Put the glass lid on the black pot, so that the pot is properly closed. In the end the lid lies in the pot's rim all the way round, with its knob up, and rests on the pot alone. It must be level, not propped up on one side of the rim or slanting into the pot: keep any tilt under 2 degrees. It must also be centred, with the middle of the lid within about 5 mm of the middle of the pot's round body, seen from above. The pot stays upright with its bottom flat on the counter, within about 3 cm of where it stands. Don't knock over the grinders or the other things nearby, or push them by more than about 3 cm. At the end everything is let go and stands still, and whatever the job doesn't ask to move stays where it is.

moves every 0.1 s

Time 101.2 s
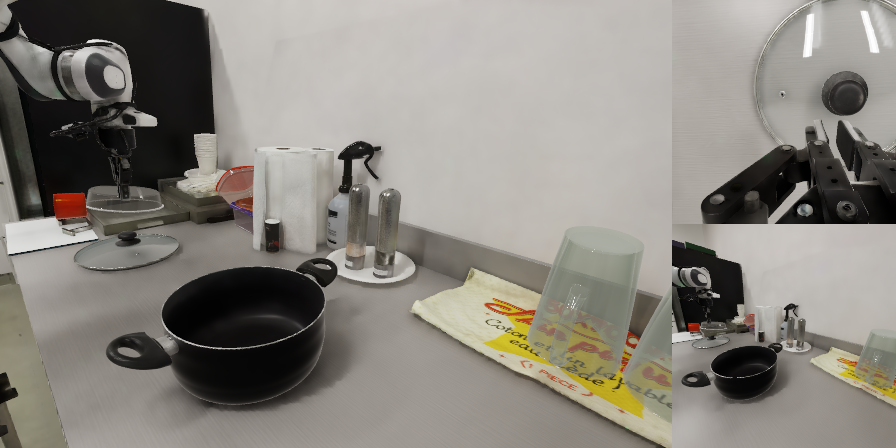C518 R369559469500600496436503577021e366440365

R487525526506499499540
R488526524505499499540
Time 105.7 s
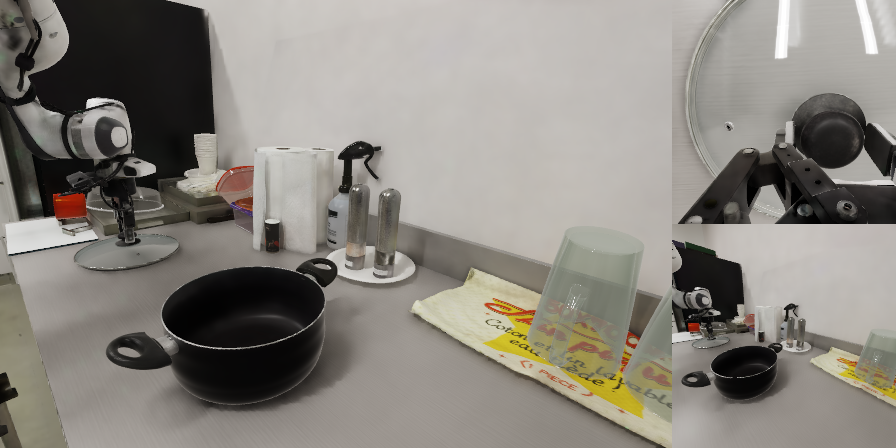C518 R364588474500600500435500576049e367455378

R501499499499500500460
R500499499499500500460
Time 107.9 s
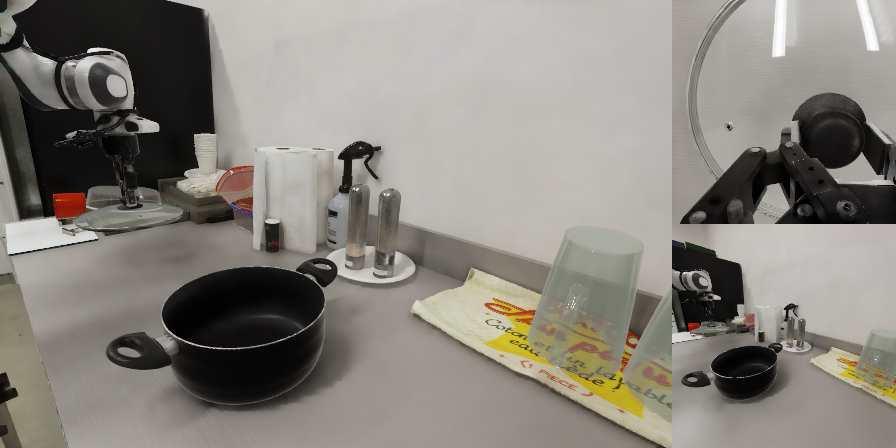C518 R372560469501600498437503577045e366439365

R533436457502498502490
R537451453503498501490
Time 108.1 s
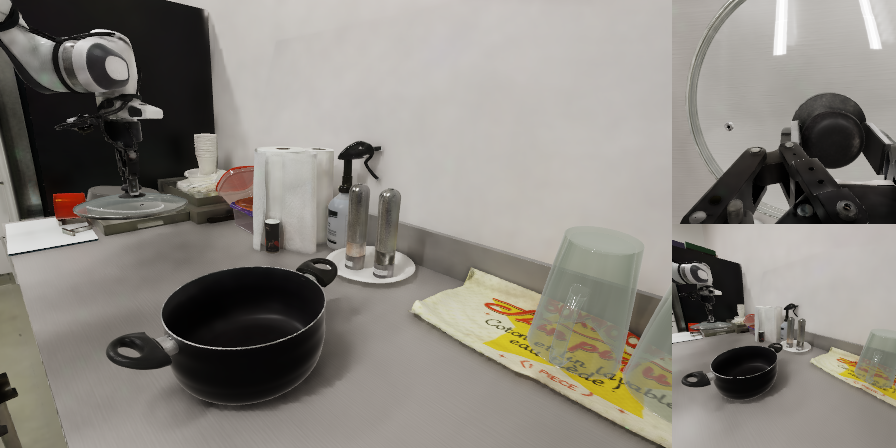C518 R378552464501600498437502577045e366435359

R536466452503498501490
R532478454503497501490
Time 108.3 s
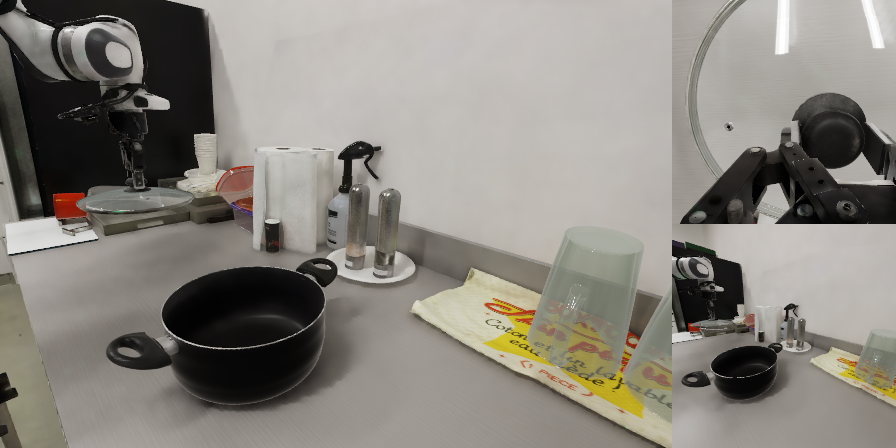C518 R384548458500600497437502577045e366431354

R520486466503497500490
R520489469504498500490
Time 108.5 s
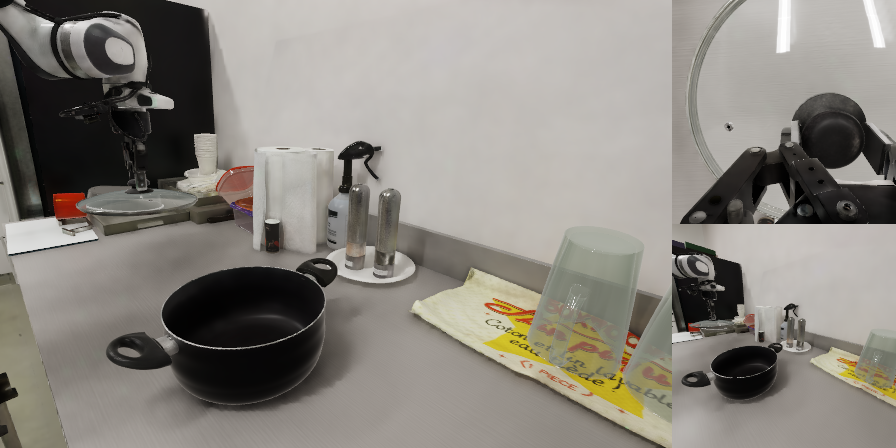C518 R388548452500600496437503577045e366429350

R523490470505498500490
R529490468505498500490
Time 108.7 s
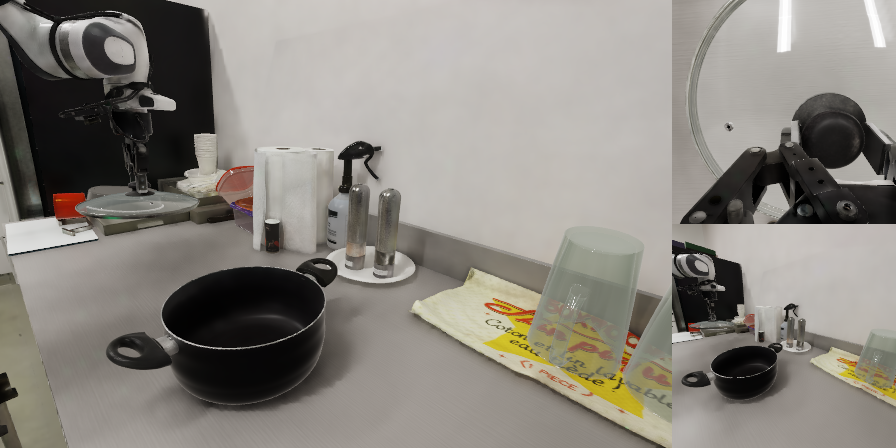C518 R391548448500600495436504577045e366428348

R526489474506498500490
R527489474506498499490
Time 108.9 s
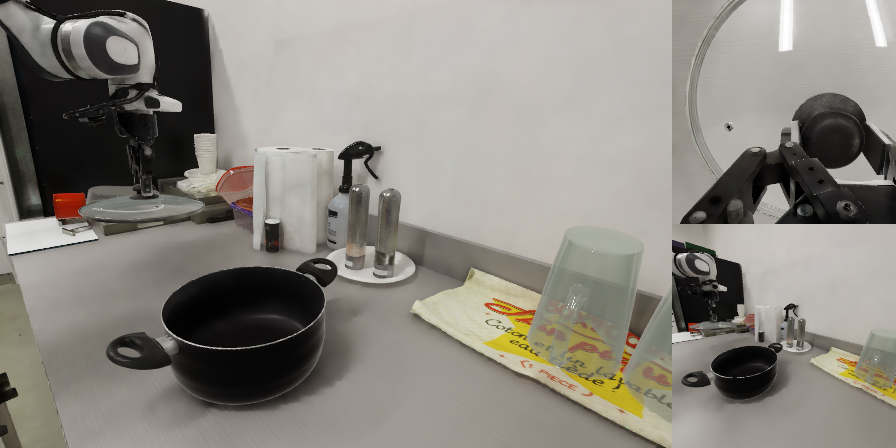C518 R396549443499600495437504577045e366427346

R528489473506498499490
R530490469506498499490
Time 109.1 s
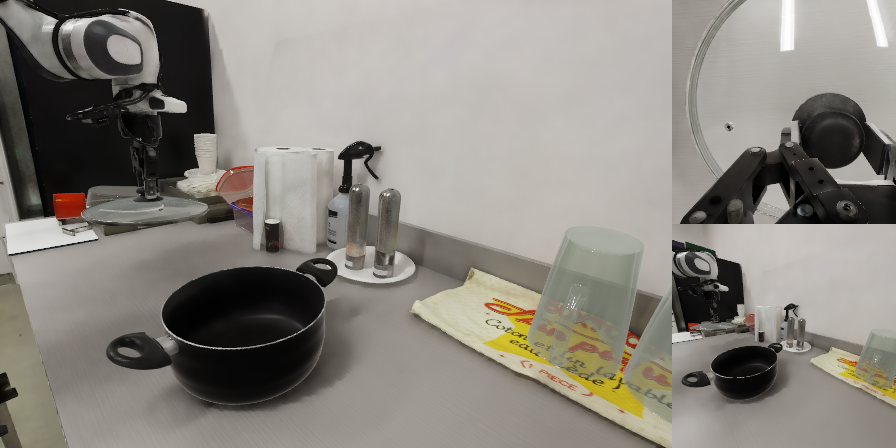C518 R400549439499600495436504577045e367426344

R525489475506498499490
R526489474506498499490
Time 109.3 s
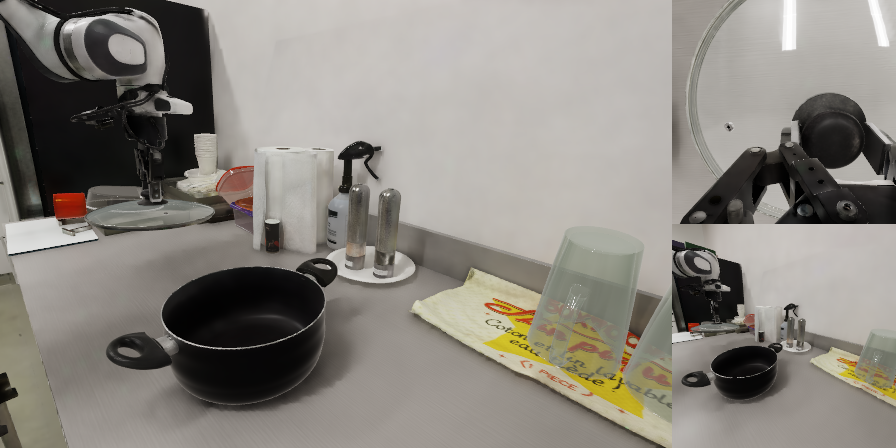C518 R404549435499600495437503577045e367425342

R527489473506498499490
R531490470506498498490
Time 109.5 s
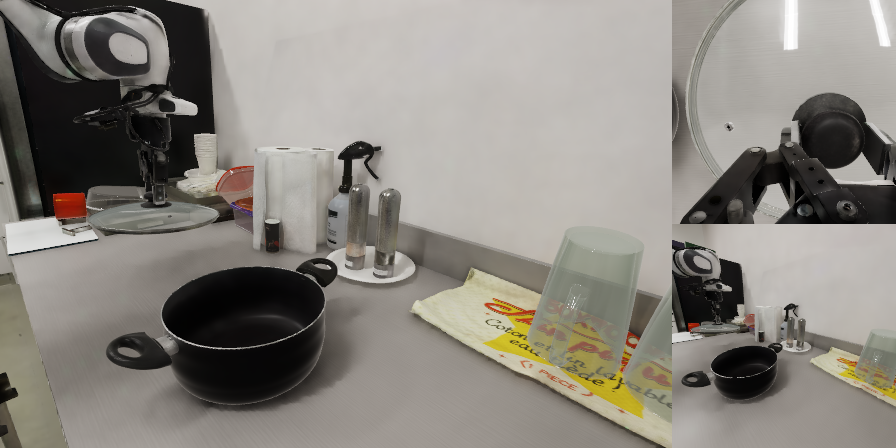C518 R408550431498600495436503577045e367424340

R526490476506498498490
R527490475506498498490
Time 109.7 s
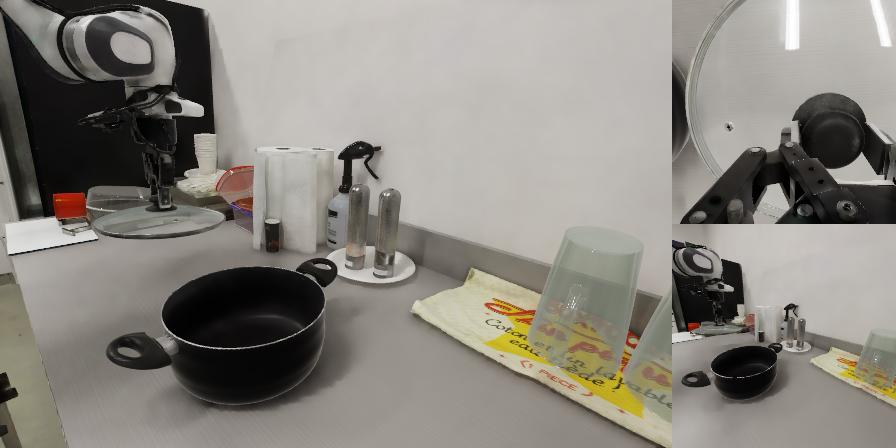C518 R413550426499600495437503577045e367424339

R528490474506498498490
R531490471506498498490
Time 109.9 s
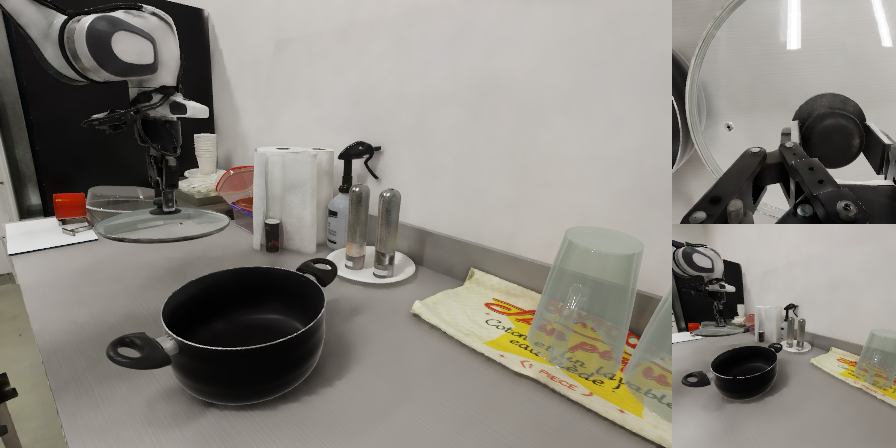C518 R416550422498600495436503577045e367423337

R526489477506498498490
R527489476506498498490
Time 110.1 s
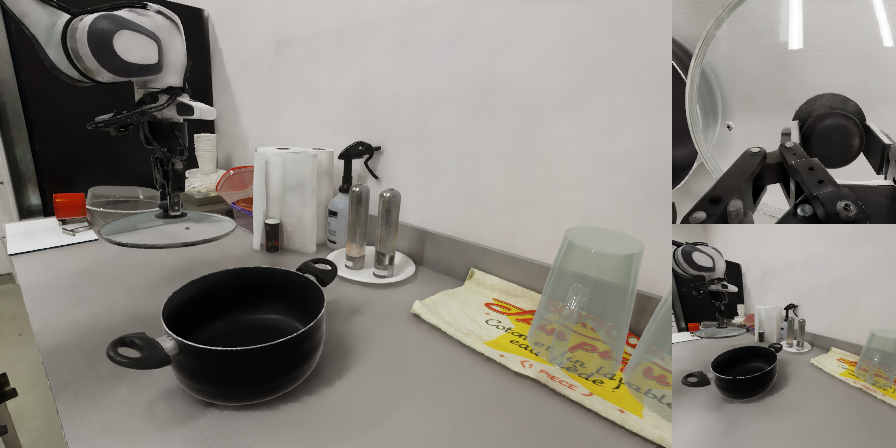C518 R421551418498600495436503577045e368423336

R528489475506498498490
R532490471506498498490
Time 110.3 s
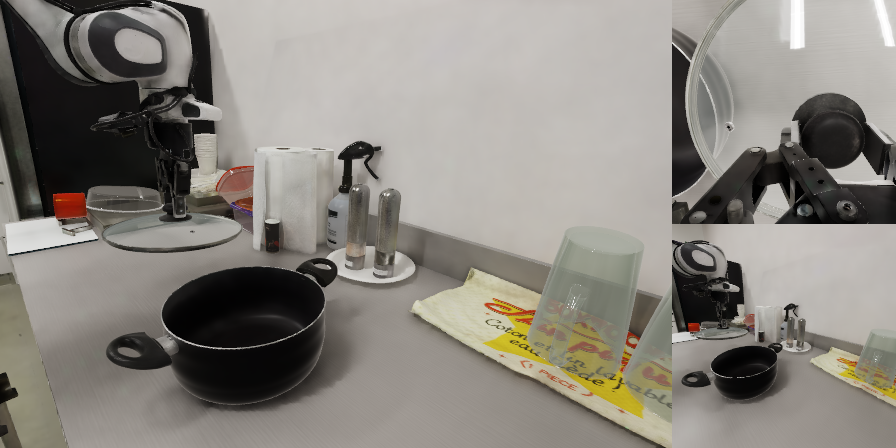C518 R425551414498600495436503577045e368423335

R526490477506498498490
R527490476506498497490
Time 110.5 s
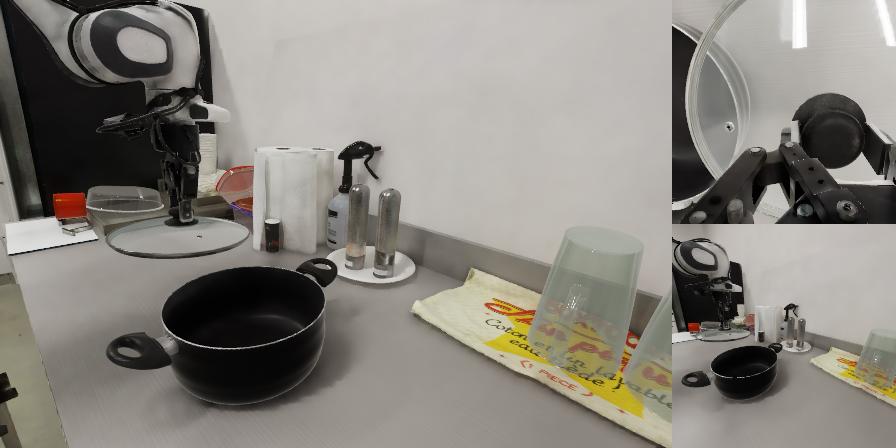C518 R429551409498600495436502577045e369423333

R528490475506498497490
R532490472506498497490
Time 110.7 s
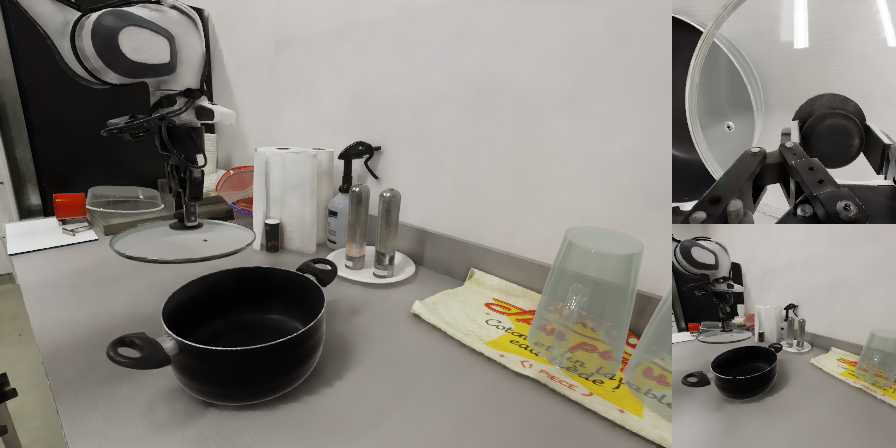C518 R433552405498600495436502577045e369423333

R526490477506498497490
R528490476506498497490
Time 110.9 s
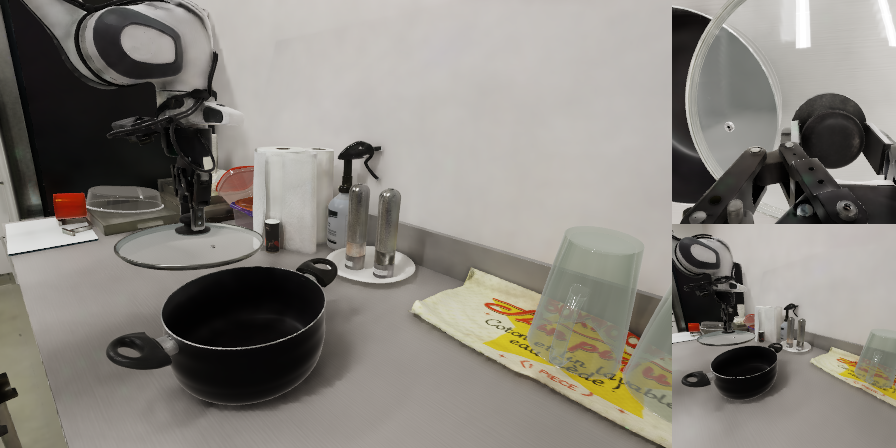C518 R438552400497600495436502577045e370423331

R529490475506498497490
R533490472506498497490
